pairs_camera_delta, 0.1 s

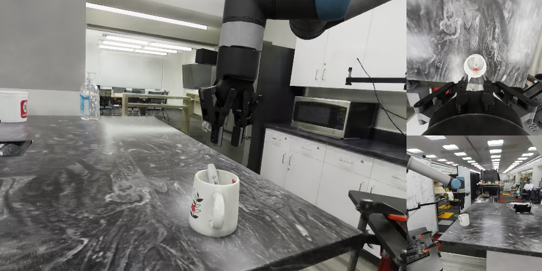R 45 3 463, -12 98 18, 86 1 51, 36. Camera 283, 8 -98 -20

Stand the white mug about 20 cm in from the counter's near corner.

position x=-47 y=+28 z=-1 rotation rx=-0.2 ry=+0.4 rz=+0.6 grip=-8
